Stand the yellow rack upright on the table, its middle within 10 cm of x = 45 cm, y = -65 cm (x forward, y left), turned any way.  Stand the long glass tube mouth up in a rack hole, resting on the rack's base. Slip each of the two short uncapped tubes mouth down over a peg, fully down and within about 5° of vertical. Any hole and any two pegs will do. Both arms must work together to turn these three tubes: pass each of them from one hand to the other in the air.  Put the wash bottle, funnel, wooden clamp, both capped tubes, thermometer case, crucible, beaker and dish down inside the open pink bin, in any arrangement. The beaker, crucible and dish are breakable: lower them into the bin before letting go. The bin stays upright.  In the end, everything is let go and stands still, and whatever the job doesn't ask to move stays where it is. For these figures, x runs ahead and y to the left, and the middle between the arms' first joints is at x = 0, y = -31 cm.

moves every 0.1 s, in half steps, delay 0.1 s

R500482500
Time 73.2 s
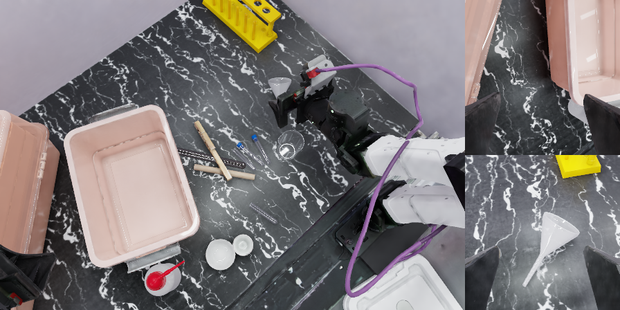C573 R533672343450528582585501552091 L415641248506569572590466526091

R500464500
R492456485494494495500
R482448474492486491500
R472458453485478484500
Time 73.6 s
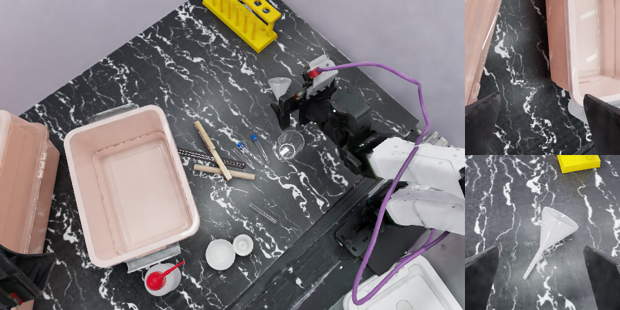C573 R534670341450531581585501552091 L415641248506569572590466526091

R469480426477470478500
R476500432477474478500
R488506424474474475500
R497504424475476474500
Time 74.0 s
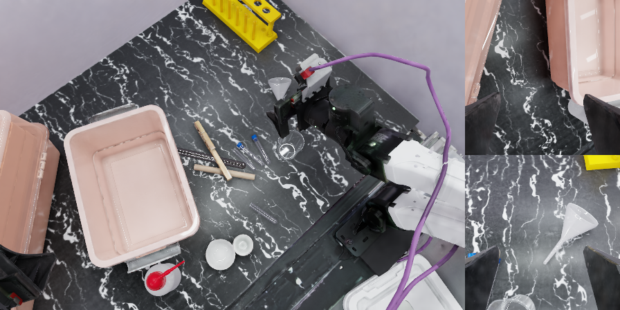C573 R530666332443541571578500562091 L415641248506569572590466526091

R496492434480478477500
R501486438484478481488
R509494447484480481488
R512498449486480483492
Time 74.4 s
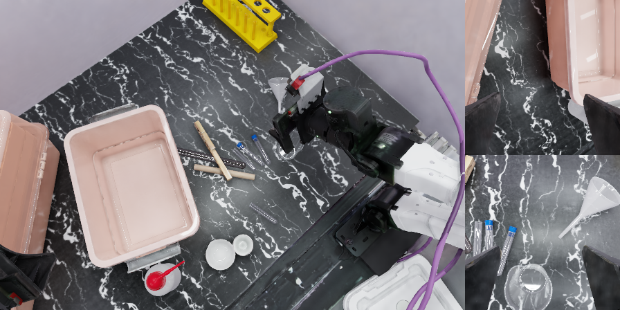C573 R530667322442555560572500569084 L415641248506569572590466526091

R506492456489482485500
R502492467495486490500
R498492477498488493500
R498494487500490497500
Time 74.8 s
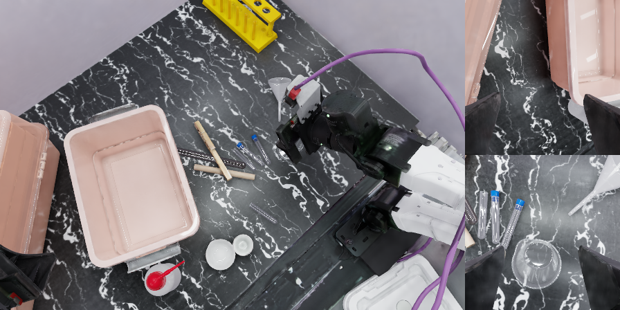C573 R533670316443564552567500574080 L415641248506569572590466526091

R497494492501492498500
R495496493503492500500
R497500492501494498500
R498502490501494498500
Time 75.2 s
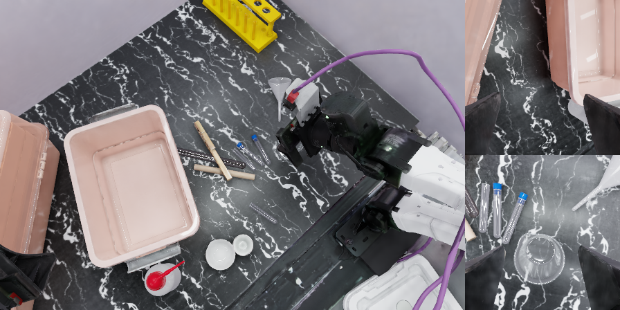C573 R533671315443566550566499575080 L415641248506569572590466526091

R497502492501494498500
R498502493
R500502494
R500502494
R500502494
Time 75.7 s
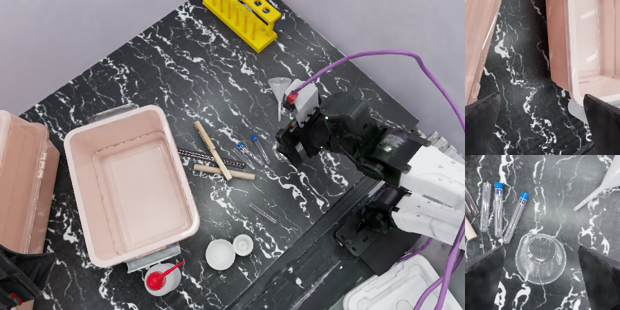C573 R533671314443566549565499576080 L415641248506569572590466526091

R500500494
R498498496
hold
hold
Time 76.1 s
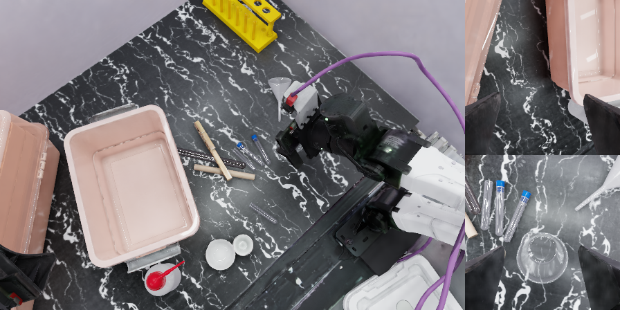C573 R532671314442566549564499577080 L415641248506569572590466526091

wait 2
R500518500
R501534498
R500532500
R495526506
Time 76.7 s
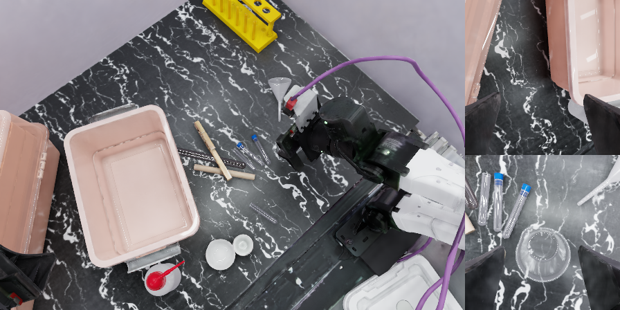C573 R534675312443567547563499577080 L415641248506569572590466526091

R487516512505500507500
R485516514505500507500
R487508512505500507500
R488502514506500505500
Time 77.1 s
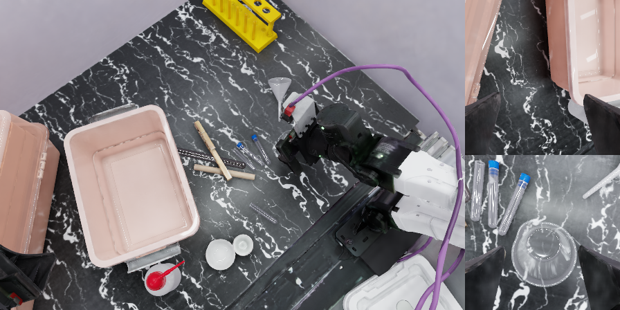C573 R534680312444568547563499578080 L415641248506569572590466526091

R488502514506502505500
R490506512506502505500
R490512512
R488510514505502504500
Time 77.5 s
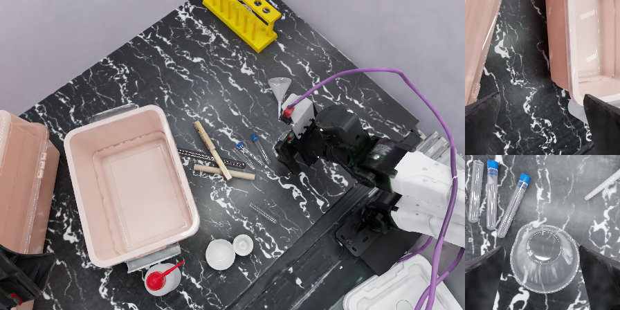C573 R534682312443567547563499578080 L415641248506569572590466526091

R486502517503502505500
R487496515503502505500
R488492514505502507500
R491490513505502504500
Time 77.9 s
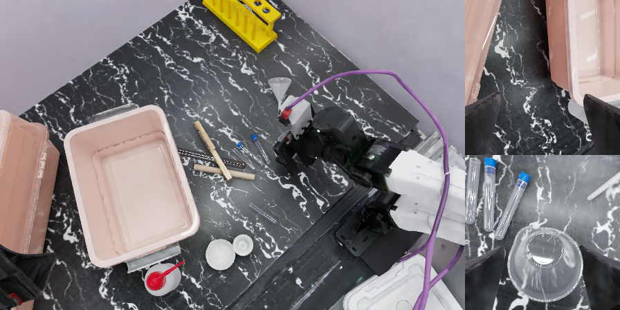C573 R533684312443568547563499578080 L415641248506569572590466526091

R492492512505502504500
R494494510
R495494509
R496494507
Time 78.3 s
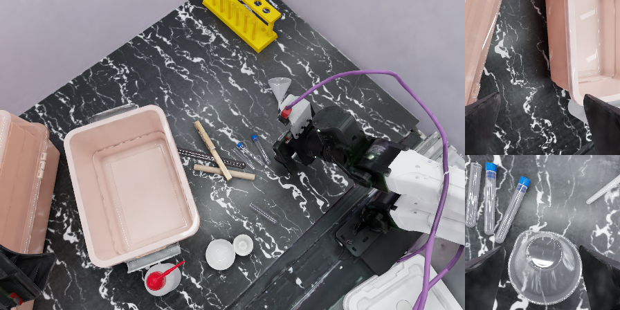C573 R532683313442566548563499578080 L415641248506569572590466526091

R499496504
hold
hold
hold
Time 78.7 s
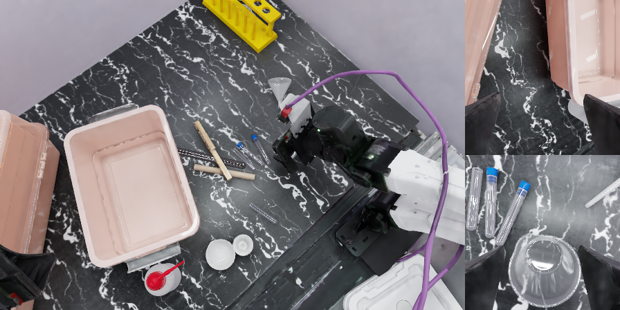C573 R532683313442565548563499578080 L415641248506569572590466526091

R502500501500502500467
R502500501500502500467
R500500500500502500477
R502500501500502500493
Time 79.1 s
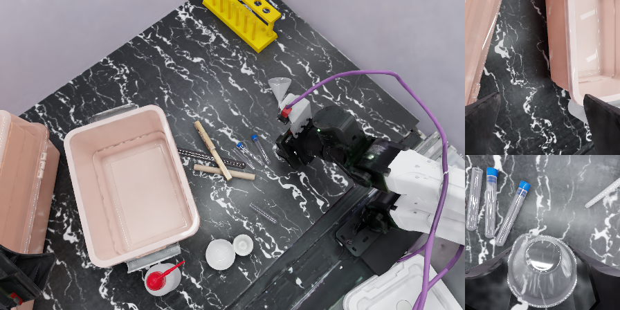C573 R532683313442565548563499578054 L415641248506569572590466526091

R502500501500502500493
R500500500500500500493
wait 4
R500484500
R500468500
R484440500497500500490
R466410500496502499490
R429388497494502500504
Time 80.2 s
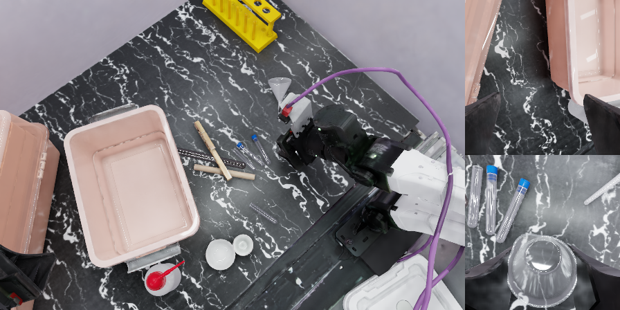C573 R532680313443566548563499578054 L415641248506569572590466526091

R407390486491502498500
R399410477487504494490
R401420474484506491490
R406416478487508494504
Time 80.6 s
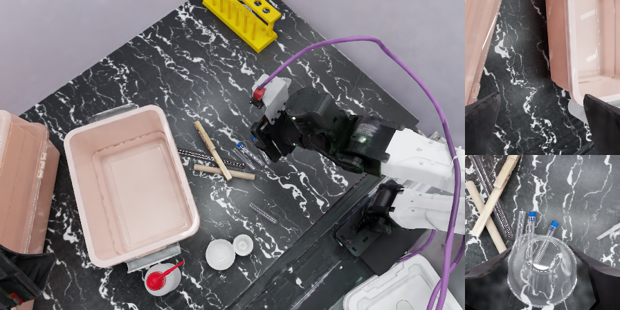C573 R515662312440566544560501580054 L415641248506569572590466526091

R405410479488508495500
R403408481490508499490
R402412479490506499490
R413428481491508498504
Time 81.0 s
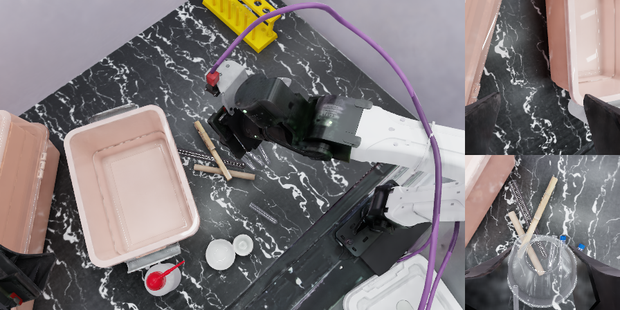C573 R496648309440568542561505579054 L415641248506569572590466526091

R425442483494506498500
R435452484496506499490
R461468487497506497490
R454470487498506499504
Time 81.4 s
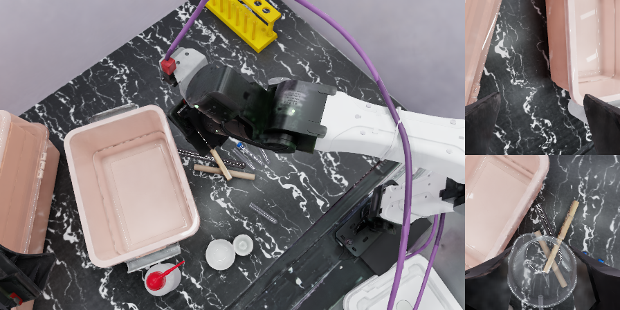C573 R482640307439569540562508578054 L415641248506569572590466526091

R445470484500506500500
R425464483502506501490
R441470486
R445482487502506501504
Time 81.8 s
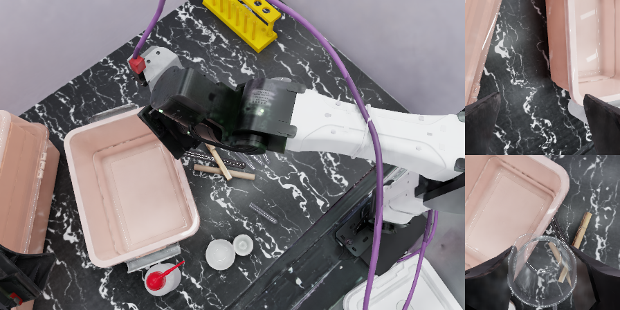C573 R471637304439568541562509578054 L415641248506569572590466526091

R444494489503508500500
R427496487504508501490
R439496488504506501490
R448514490505508497504
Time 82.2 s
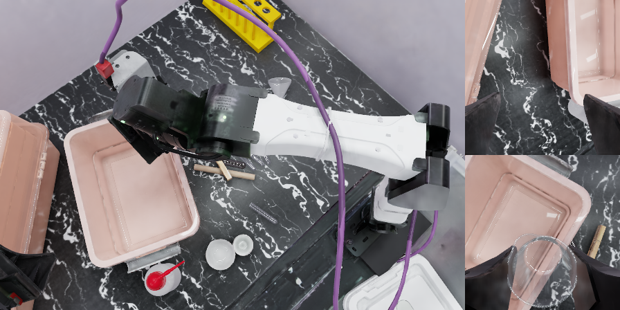C573 R458638302439567542564509577054 L415641248506569572590466526091

R454526495507510495500
R442532498508512497490
R454528498507508498490
R460536500507508498504
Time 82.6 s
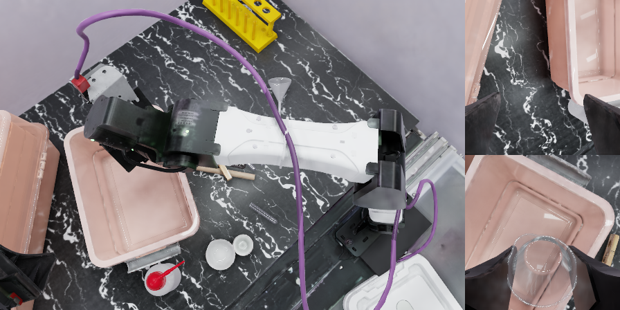C573 R451644301443568545566506575054 L415641248506569572590466526091

R461536506508508499500
R448540511510510501490
R452528507509506502490
R454534505507506504504
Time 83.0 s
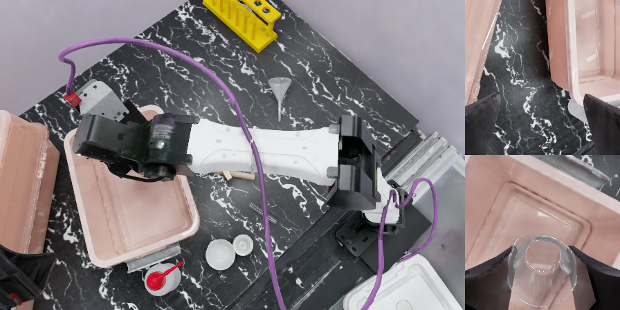C573 R446654302447570548568501573054 L415641248506569572590466526091

R457534508509504505500
R446536511511506509490
R453526509511504509490
R455534509509504508504
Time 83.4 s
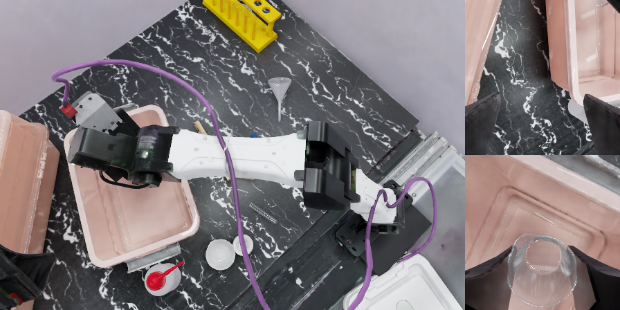C573 R440666303450570551570498572054 L415641248506569572590466526091

R459530507509502508500
R460526510508502509490
R467514508508502509490
R475508505506502508504
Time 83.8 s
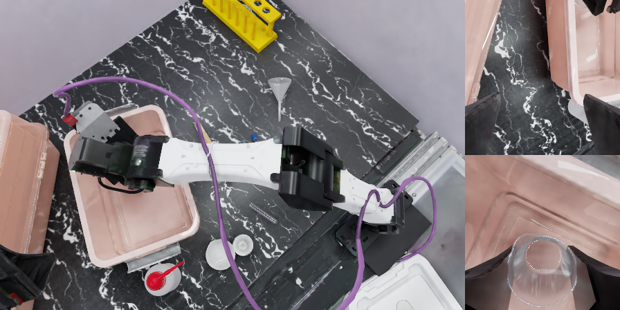C573 R437674304450569552570497571054 L415641248506569572590466526091

R480502504506502508500
R483504504506502508490
R489510501506500505490
R496522502506500500504
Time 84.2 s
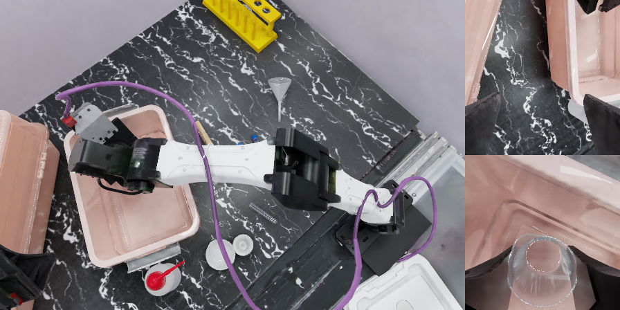C573 R434675305447566553571500571054 L415641248506569572590466526091

R501528498
R503528500504500495490
R503524500
R504524498504500495504
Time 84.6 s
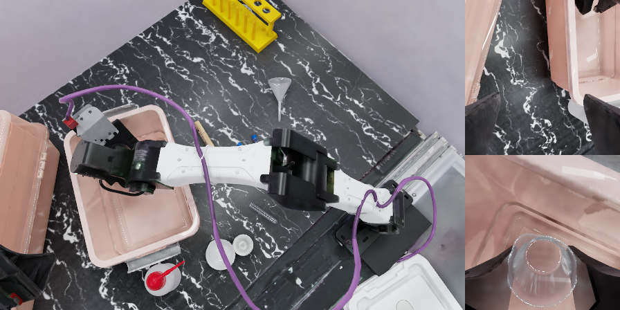C573 R433677305447566553571500571054 L415641248506569572590466526091

R504524498
R504520498504500498490
R504516498
R503512500505500497504
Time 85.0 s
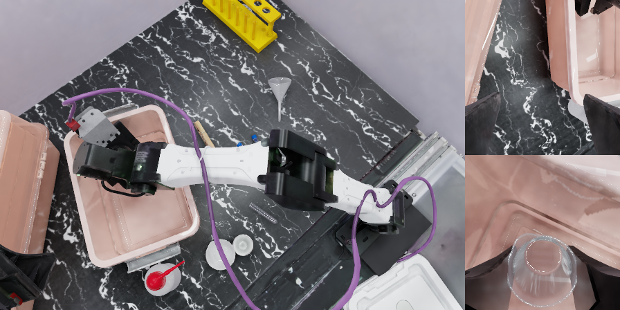C573 R434680305447566553571500571054 L415641248506569572590466526091

R501506498
R501504498504500498490
R501504498
R503504500503500497504
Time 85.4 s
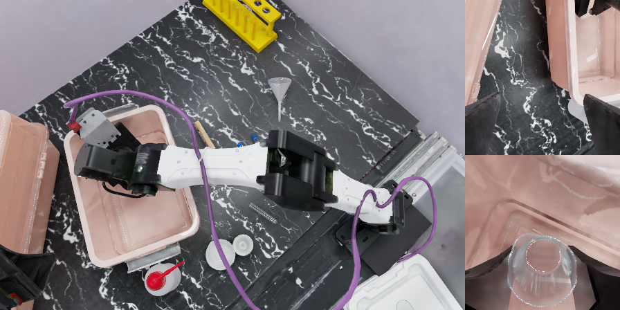C573 R434680305447565554571499571054 L415641248506569572590466526091

R503504500
R504504501501500496490
R503502500
R503500500498500499504
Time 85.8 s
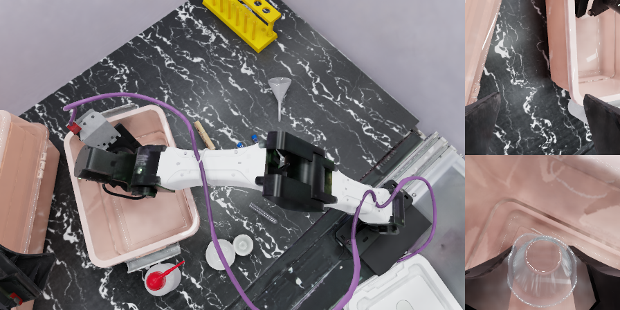C573 R434681305448565555571498570054 L415641248506569572590466526091

R501496498
R501496498500500500490
R501496498
R500494500500500500504
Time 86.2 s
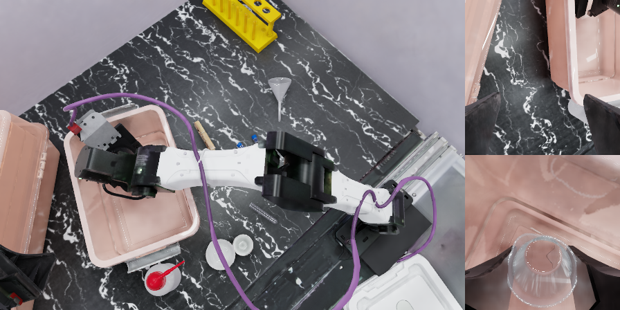C573 R434681305448565555571497571054 L415641248506569572590466526091

R500494500
R500496500500500500490
R500496500
R500496500500500500504
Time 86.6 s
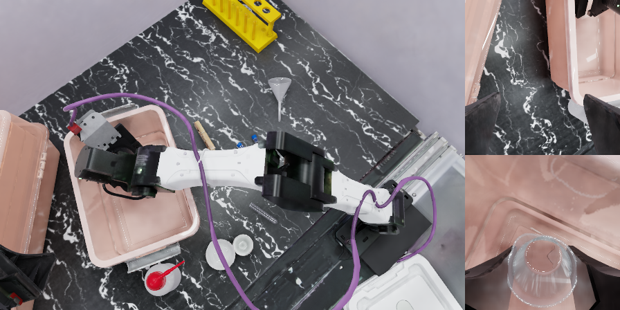C573 R434681305448565555571497571054 L415641248506569572590466526091

R500496500
R500496500500500500490
R500496500
R500496500500500500504
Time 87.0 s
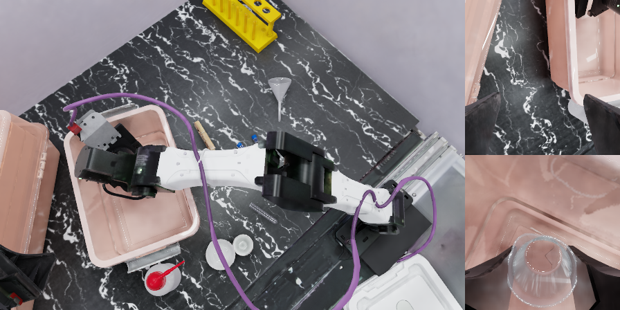C573 R434681305448566555571497571054 L415641248506569572590466526091

R500496500
R500496500499500502490
R498496499499500502514
R498496499499500502515
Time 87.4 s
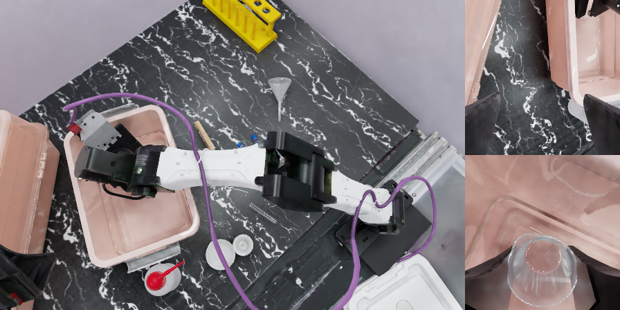C573 R434681305448566555571497571054 L415641248506569572590466526091

R498496499499500502513
R496494499
R494492500
R494492500
